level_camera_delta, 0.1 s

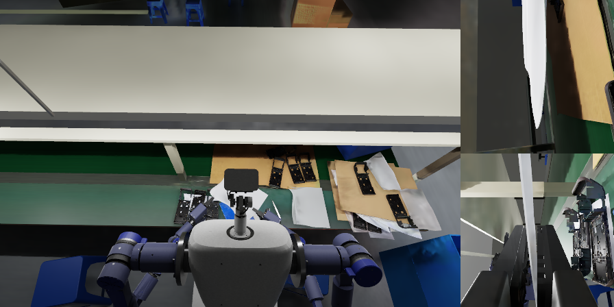R 139 1239 384, -80 2 60, 2 100 -1, 4. L -103 1226 423, 63 13 76, -9 99 -10, 80. Camera 1398, 0 85 52, 100 0 0

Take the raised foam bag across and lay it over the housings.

R500500500500500500496 L502501499500500500499
